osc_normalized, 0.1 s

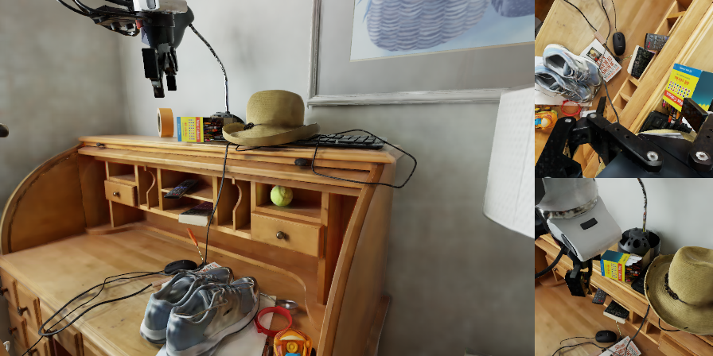R 619 -46 545, 21 19 -96, 75 59 28, 88. Camera 233 -665 473, 77 61 -19, 62 -78 1

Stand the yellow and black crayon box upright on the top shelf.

[0.063, 0.023, 0.002, 0.020, -0.004, -0.028, -1.00]
